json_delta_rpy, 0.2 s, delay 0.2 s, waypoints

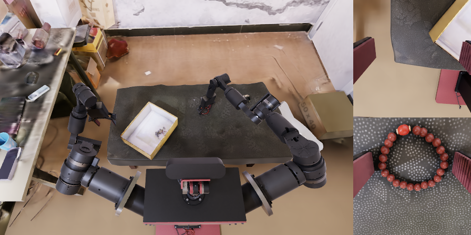R 603 -144 5, 8 5 -100, 56 -83 1, 80. L 383 467 245, 2 -2 -100, 4 -100 2, 86. Camera -170 39 1327, 48 2 -88, -1 -100 -2

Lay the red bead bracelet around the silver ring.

{"right": {"position": {"x": 0.0, "y": 2.0, "z": 2.0}, "rotation": {"roll": 0.0, "pitch": -0.1, "yaw": 0.0}, "grip": 0.77}, "left": {"position": {"x": 0.0, "y": -0.1, "z": 0.0}}}
